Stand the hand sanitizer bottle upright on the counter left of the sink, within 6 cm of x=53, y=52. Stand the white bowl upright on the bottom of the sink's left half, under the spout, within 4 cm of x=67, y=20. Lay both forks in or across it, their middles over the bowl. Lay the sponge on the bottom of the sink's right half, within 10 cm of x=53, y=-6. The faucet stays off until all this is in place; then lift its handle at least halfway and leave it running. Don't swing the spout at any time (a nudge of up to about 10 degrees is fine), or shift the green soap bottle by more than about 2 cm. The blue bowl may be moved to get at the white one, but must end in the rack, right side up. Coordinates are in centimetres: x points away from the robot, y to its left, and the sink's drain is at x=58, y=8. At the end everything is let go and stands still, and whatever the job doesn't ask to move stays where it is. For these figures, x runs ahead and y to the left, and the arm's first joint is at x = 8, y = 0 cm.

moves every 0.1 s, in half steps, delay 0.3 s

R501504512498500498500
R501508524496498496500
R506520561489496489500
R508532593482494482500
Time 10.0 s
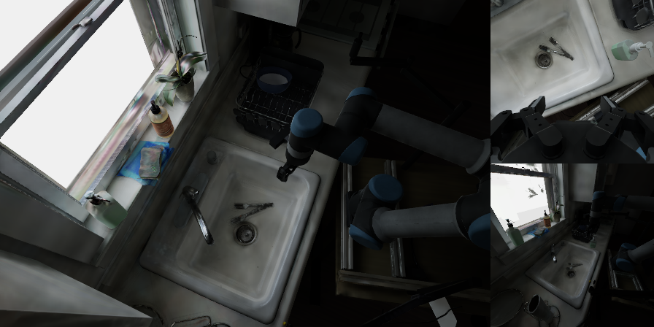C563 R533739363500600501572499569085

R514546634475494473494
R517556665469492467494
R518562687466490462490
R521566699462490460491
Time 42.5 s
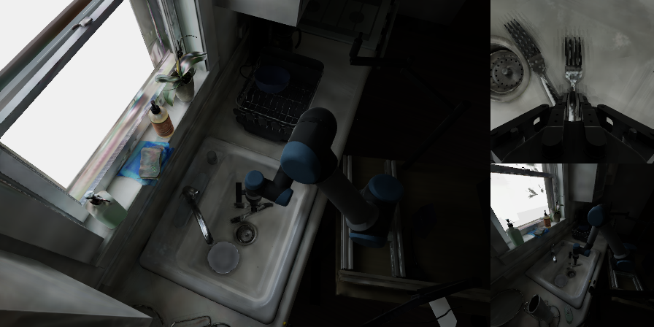C563 R500855375499600501497499600014

R503468494496510500490
R498432482492524501490
R489398469487538505490
R466398426483552506490
R444410387481560508490
R420436345479568510490
R401458312477572510490
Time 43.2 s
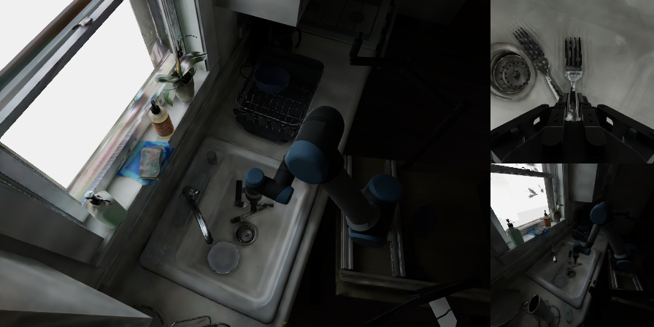C563 R500849373499600498505502600014

R389472293477574512490
R382480282475576511490
R383486280475574509490
R383488280475574509490
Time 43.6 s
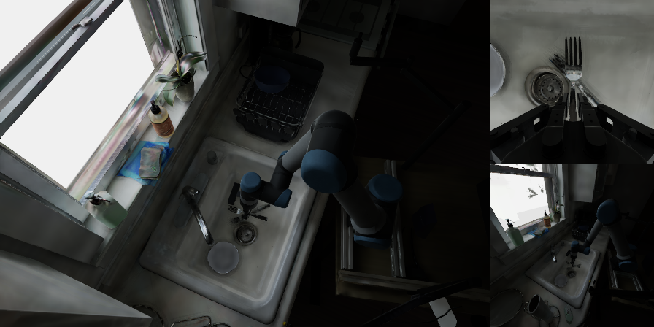C563 R492841357494599491532511594014

R396500306479562508490
R407512331483552506490
R425530369487534505490
R438546401492522503490
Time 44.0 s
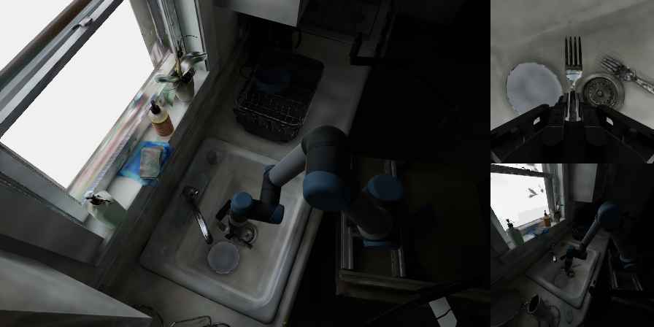C563 R478839331486598484558521578014

R457546435496512502490
R472544459498506502490
R484530476
R491518487
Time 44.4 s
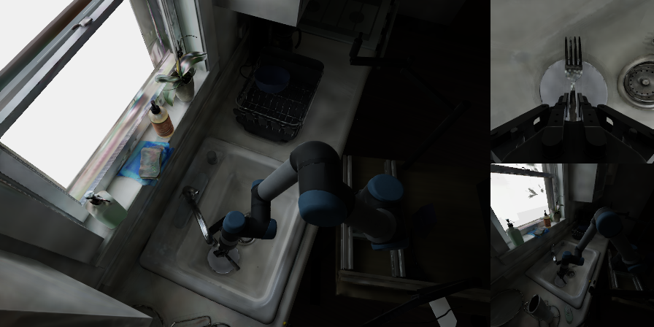C563 R468843314481596482570526566014

R495508493
R496504496
R496500498
hold
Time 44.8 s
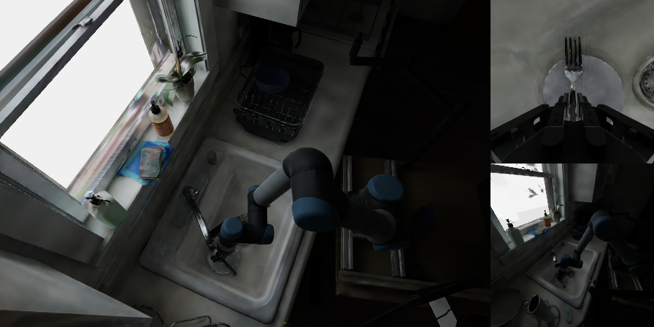C563 R466847311480596482572527564014

hold
hold
hold
R502500500500500500514
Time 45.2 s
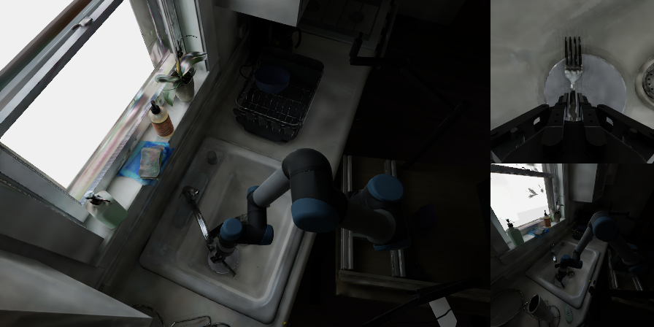C563 R465847310480596482571527564014

R502498500500500500507
R502498500500500500507
R502498500500500500507
R506484505
R507468507
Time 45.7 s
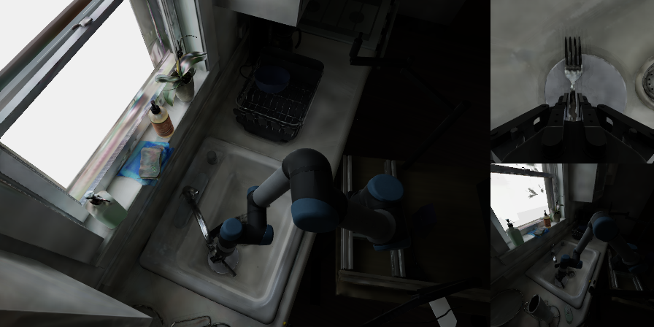C563 R465847310480596482571527564018

R518450522502492500500
R526436539504484500500
R546442577508458499500
R565454611514434498500
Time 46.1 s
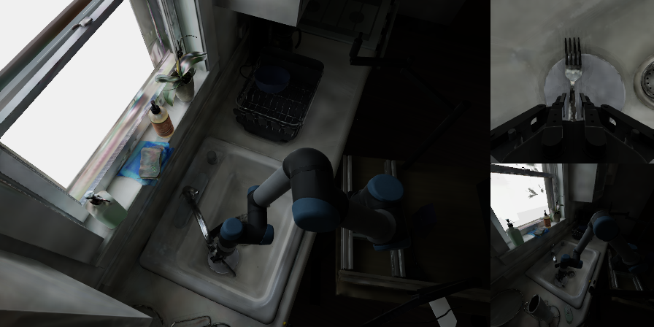C563 R466846311480596482571527564021

R583466646519412496500
R595474667523396496500
R601480680525388497500
R607482686525382495500
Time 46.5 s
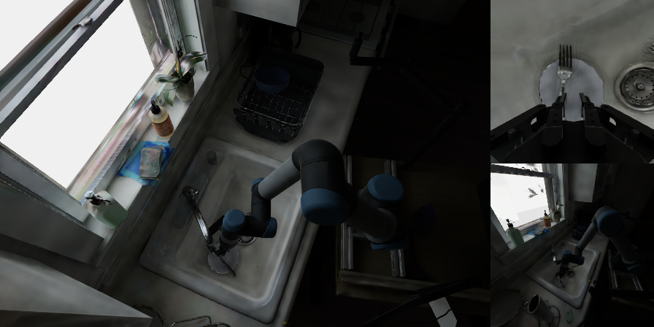C563 R471840319483597482561524575021

R603490684525382495506
R600498680525382495506
R582528654525388495507
R564554632523394496507
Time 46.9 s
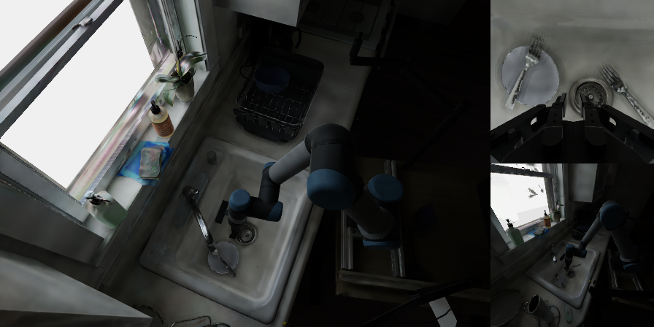C563 R482837339492599487522515596021

R542566595519412496500
R527572567514430498500
R516554540510454497500
R508538523506472499500
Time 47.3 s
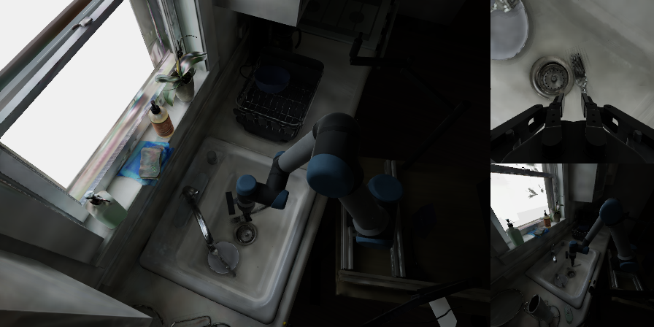C563 R492839359498600495476505597027

R505522513504486498500
R503512506502494500500
R502506504
R500504502
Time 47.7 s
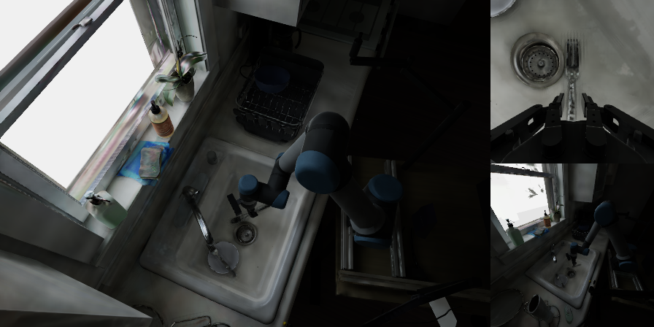C563 R495846365500600499454501589028

hold
hold
hold
hold
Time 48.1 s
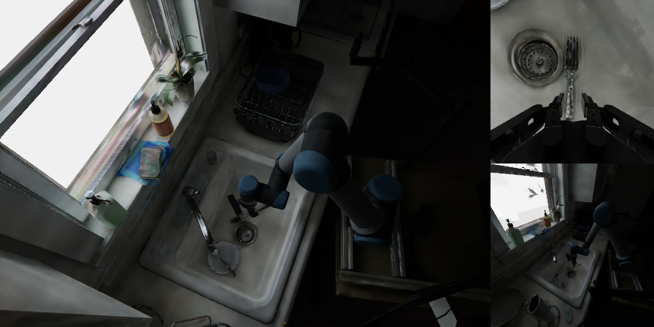C563 R495847365500600500452500588028

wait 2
R504516498500504500500
R506532497500508500500
R506546497500510500500
R506552497500512500500
R504548496500510500500
R502542498500506500500
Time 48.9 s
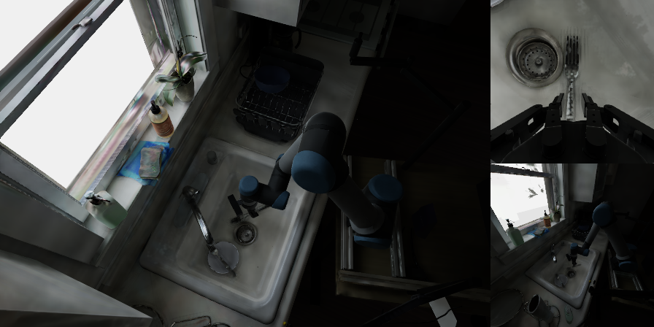C563 R495849365500600500454500589028

R500528500500504500494
R498518500500502500494
R496508500500500500472
R496504502500500500472
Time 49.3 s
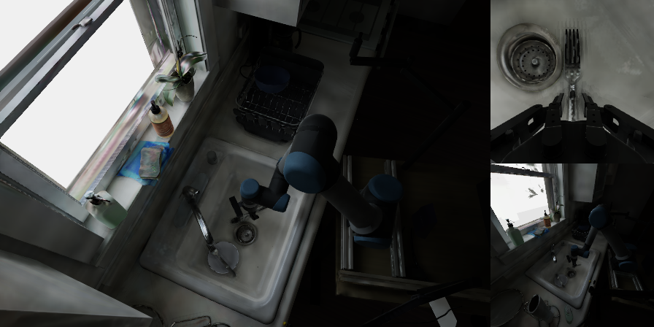C563 R496855365500600500457500590028

R496500502500500500478
R496500502500500500479
R496496500500500500490
R498494500500500500490
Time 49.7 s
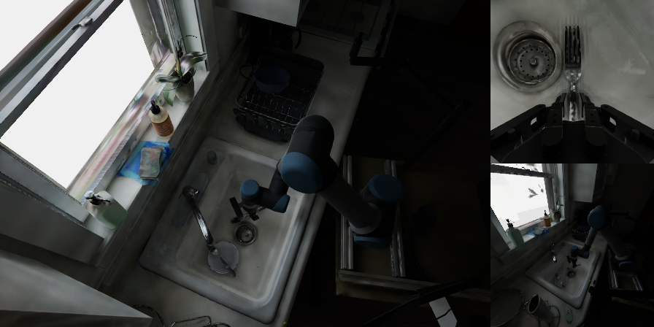C563 R496856365501600500458500591016

R498494500500500502490
R496494502
R496494502
R496494502
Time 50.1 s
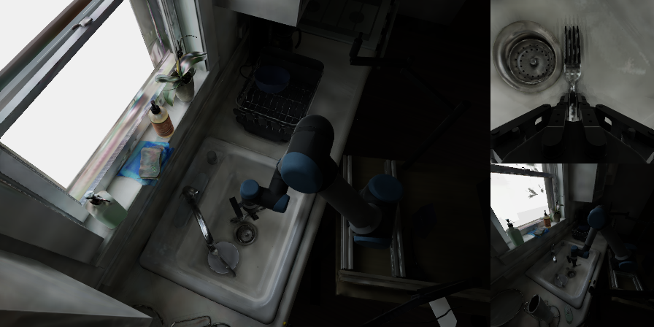C563 R497856365501600500458501591010

R496494500
R498494500
R498496500
hold
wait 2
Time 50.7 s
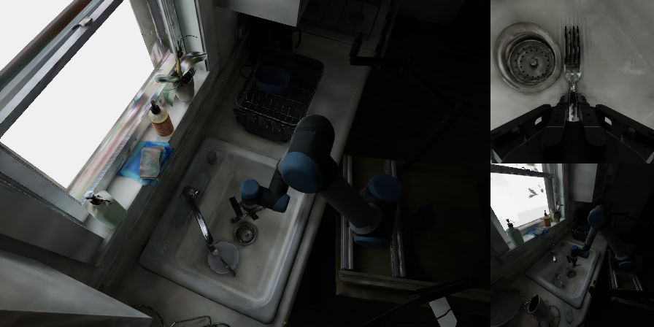C563 R496856365500600500458500591010

R500486498498508500490
R500472498496516500490
R497438488490540501490
R494408477486562502490
R478404445480584502490
R465410416477600504490
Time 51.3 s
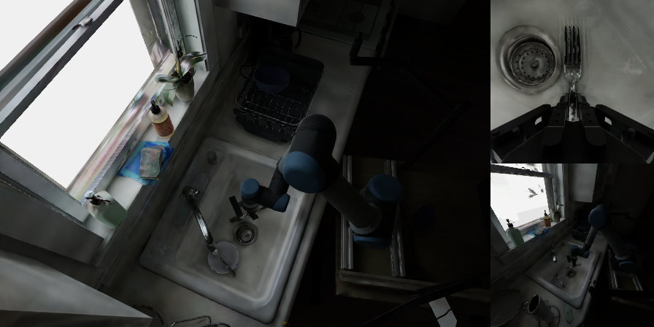C563 R496854365500600499460501592010

R446434380475610503490
R431456352474614503490
R421472335473616505490
R414482324471618505490
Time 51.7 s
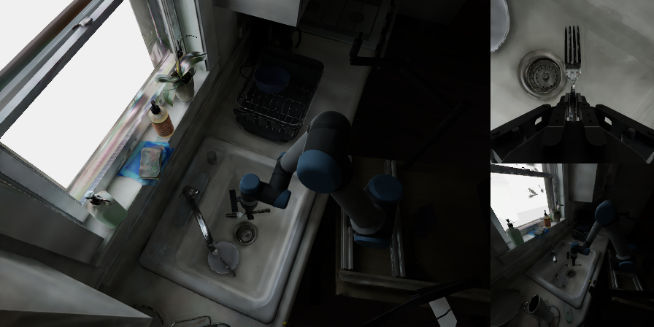C563 R494844359497600492490507599010

R416488328473612505490
R421494335474606503490
R432508364480582502490
R443520389484560502490
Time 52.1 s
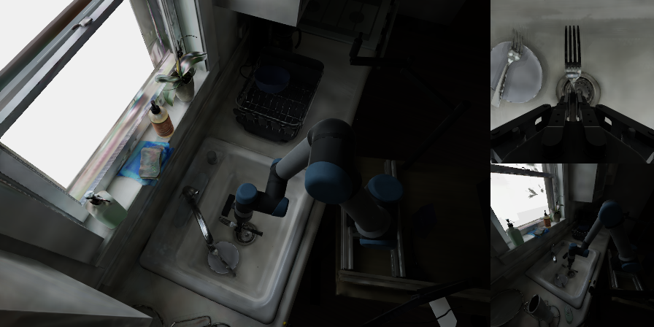C563 R485839341489598485537518591010

R453538416490536501490
R459552433494520499490
R469552454498510500490
R479548470
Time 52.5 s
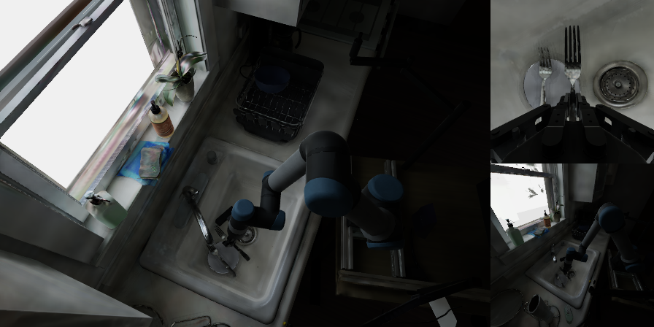C563 R476839324481597482567526570010

R488536483
R493526491
R496518496
R498512498
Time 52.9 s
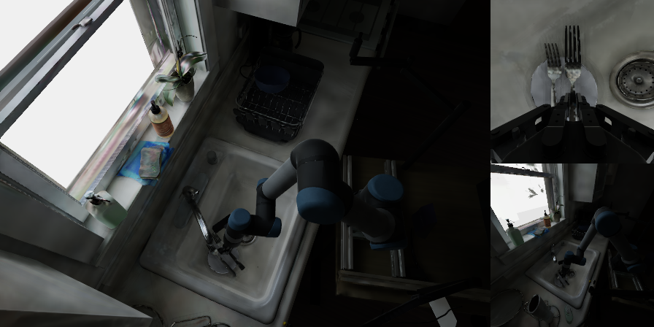C563 R472844318480596481571528565010

R498508498
R498508498
R500506498
R500504498
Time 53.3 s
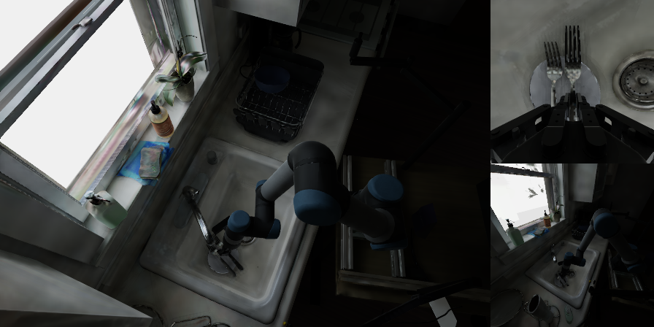C563 R472846317480596481571528565010

hold
hold
hold
hold
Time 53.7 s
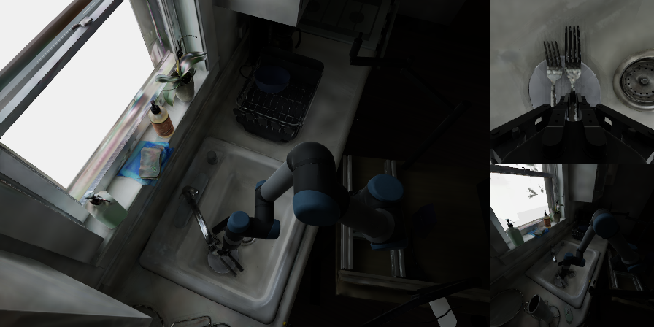C563 R472847317480596482571527565010

R500498502500500500514
R500498502500500500511
R500498502500500500511
R500498500500500500511
R504484504
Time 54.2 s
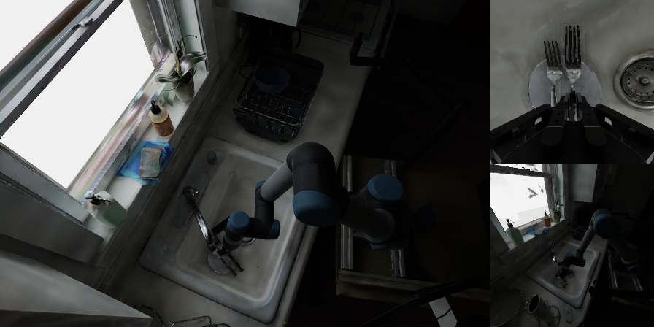C563 R472847317480596482571527565010

R505470507
R518434522500504500500
R530402537500506500500
R550370564500512498507
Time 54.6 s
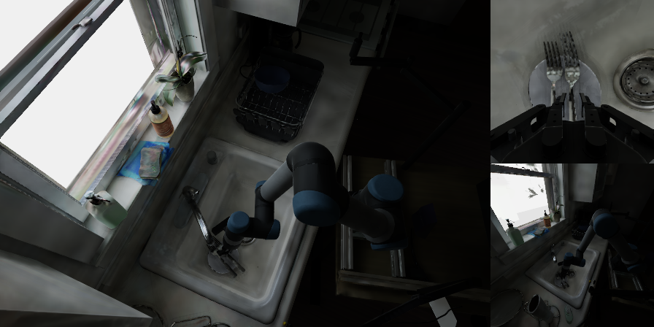C563 R472846317480596482571527565021

R565346587500518496507
R577332605500524496511
R582322613501528494511
R574314617503530494510
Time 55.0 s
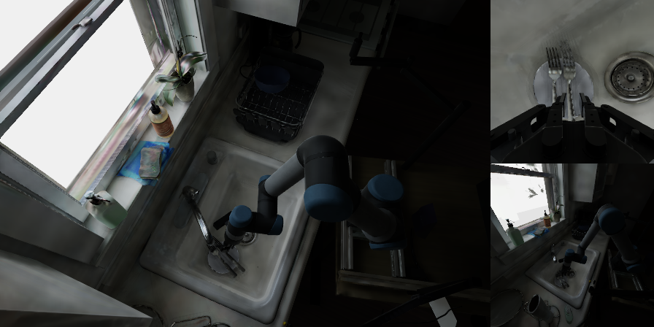C563 R474836321480596482573527563021

R562306615503530494509
R537298607503530494510
R515292600503532494510
R490286591503532494510
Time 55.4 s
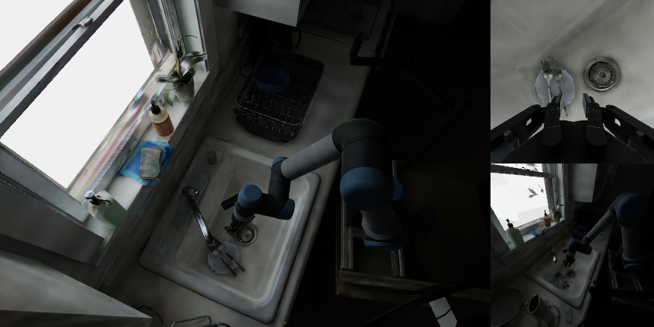C563 R483815334480597485580525555032

R471282585503532494510
R457278580503530494510
R450276577502530496509
R434280573502530496510
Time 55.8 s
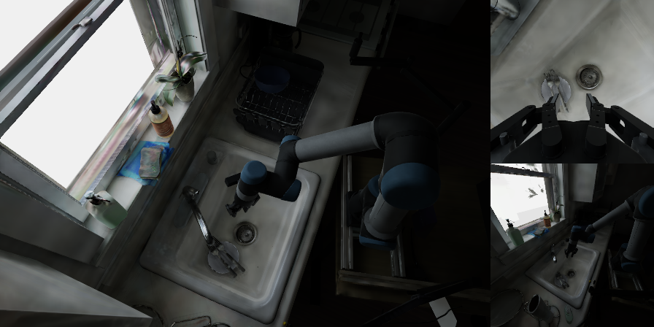C563 R485791346481597488587522545042

R420286572502532496509
R390302567503532494511
R367318562503534494511
R337350553503534494510
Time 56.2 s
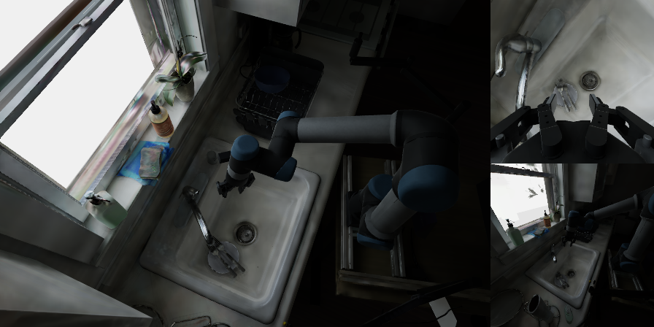C563 R479765356482598492592520534052

R314376547503534494510
R295406536503532494510
R284426529503532494510
R284450525503530494509
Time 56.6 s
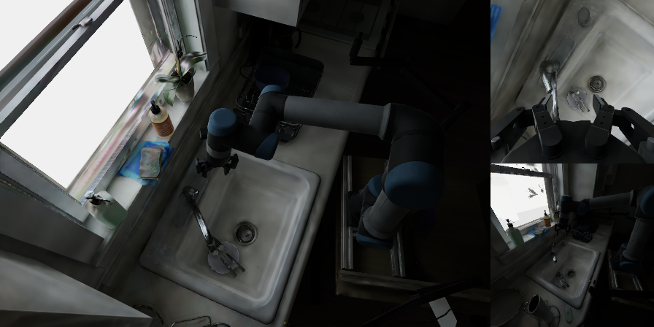C563 R464742363483598495596517521062

R290466524503528494509
R314492524500520496500
R334514527500514498500
R371526524500508498500
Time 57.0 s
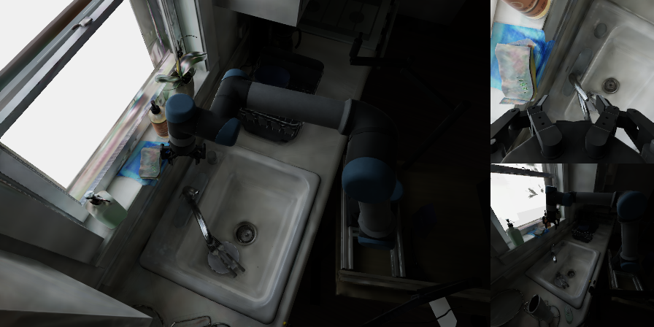C563 R439732368485599498599515508072

R399532521
R434526515
R459520508
R477514504
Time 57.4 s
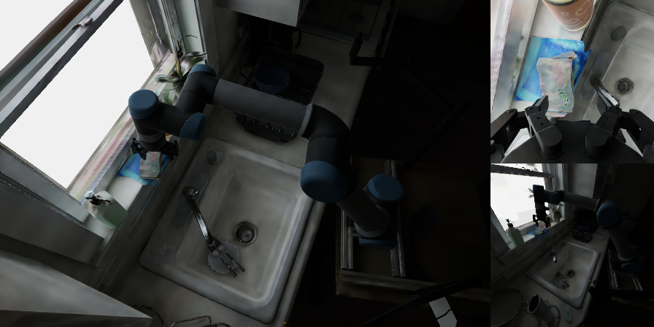C563 R418732371486599500599514501076

R488510501
R494508499
R496506500
R498504498
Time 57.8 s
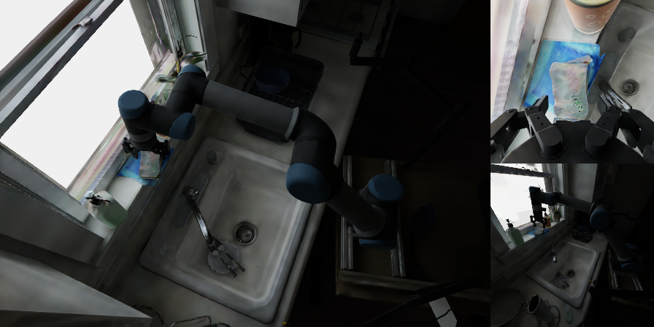C563 R412734373486599500599514500076

hold
hold
hold
hold
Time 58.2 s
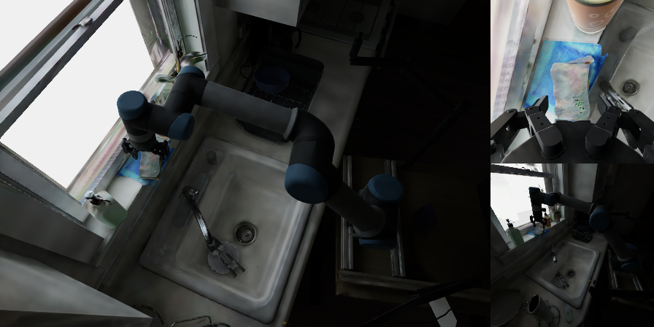C563 R411734373487599500599513500076

hold
R500518500
R498536498
R496550498500498500500
R496558496
R496552498
R496544498
R498528498500498502460
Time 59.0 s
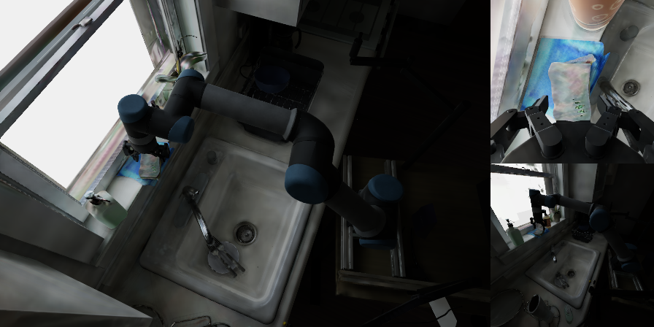C563 R411739372487599500599513501076

R498514498500498502460
R500504498500500502460
hold
R502494498500500502460
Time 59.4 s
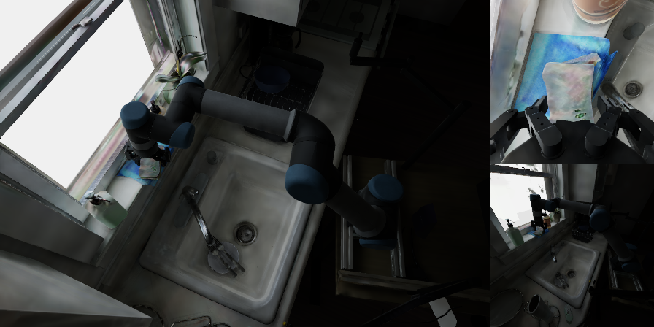C563 R410745372487599500599513501076

R502494498500500502460
R502492498500500502460
R502494500500500500460
R500496500
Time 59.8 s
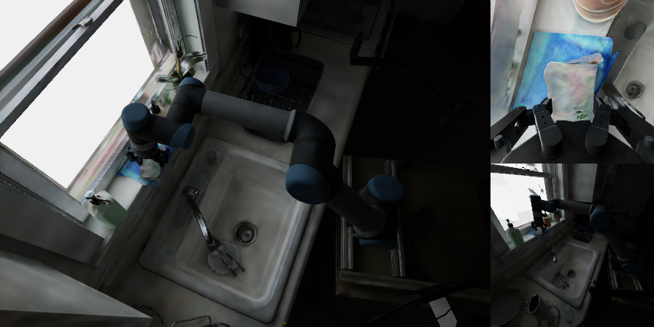C563 R410746372487599500599513501056

hold
hold
hold
hold
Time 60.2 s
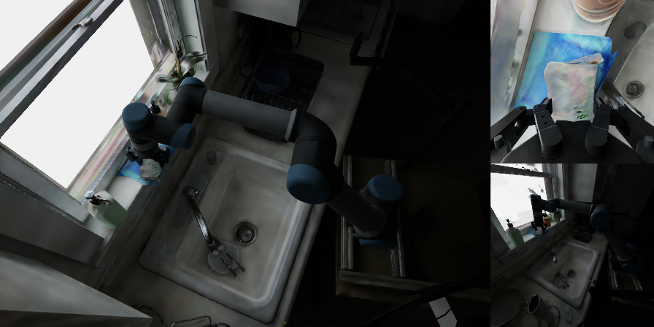C563 R411745372486599500599514501056

hold
R500506500
R500506500
R502490500
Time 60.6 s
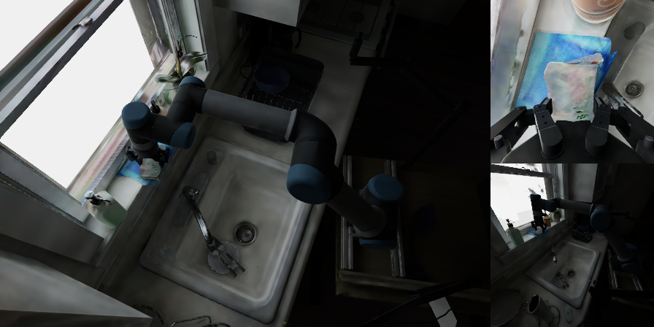C563 R411744372486599500599514501055

R504474500
R519446494500498500490
R534424487
R576426464500488500490
R615430442500482500490
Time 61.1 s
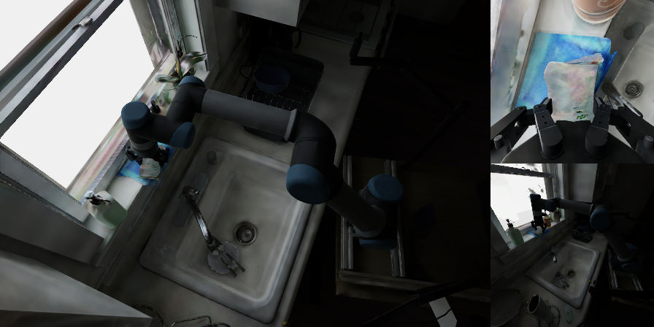C563 R411744372487599500599513501055

R659452426500474500490
R690474420500470500490
R712508440502466498490
R723538463502464498490
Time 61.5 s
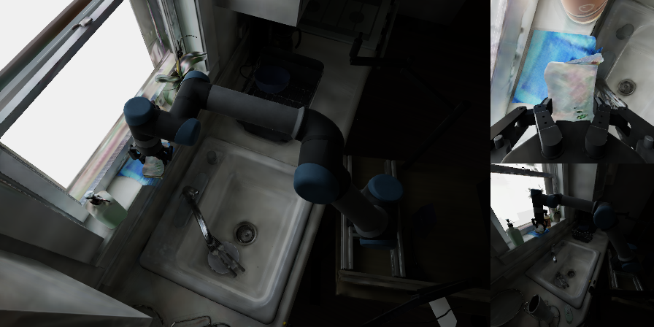C563 R418736368487599499599513505055

R724568496502464498490
R721590522500464498490
R713610537500464498490
R708622544500464498490
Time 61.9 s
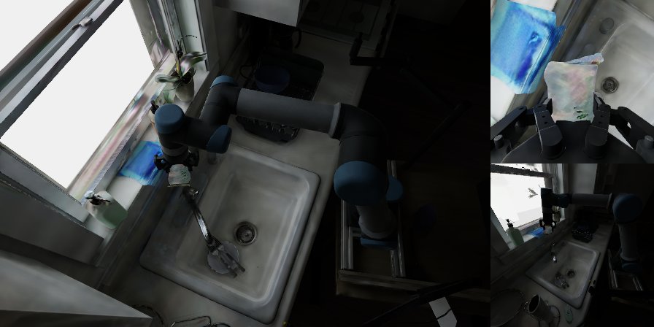C563 R441736361489599498598512518055

R694642545500464498490
R682656544500464498490
R661678537500464498490
R641692533500462500490
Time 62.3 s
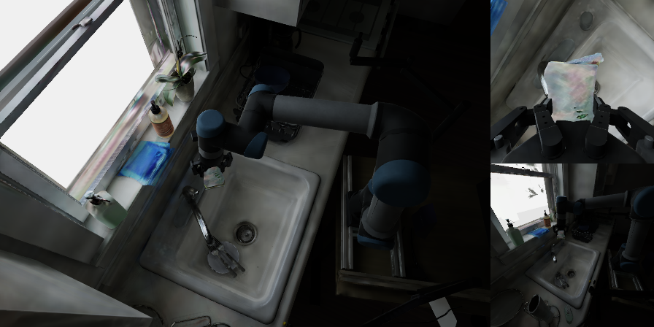C563 R466749365490599497594510533055

R616708524502462500490
R596720520502464500490
R579728514502464498490
R567734511500466498490
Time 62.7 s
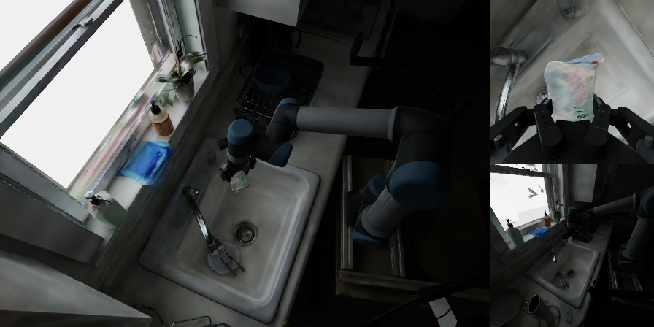C563 R486769370492600496588509547055

R559736508500466498490
R558738506500466498490
R552740506500468498490
R546740503500470498490
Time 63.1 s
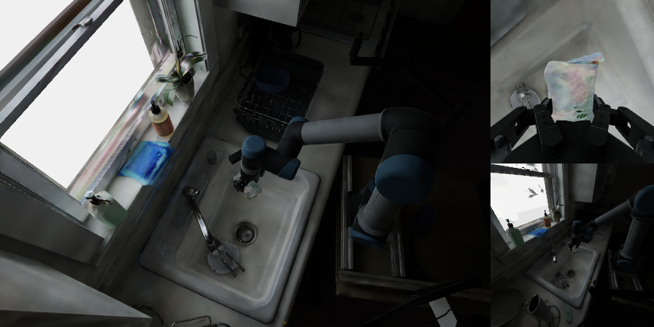C563 R495796372493600495580508560055

R536730502500478498490
R528718501500486498490
R520678500500492498490
R514640499
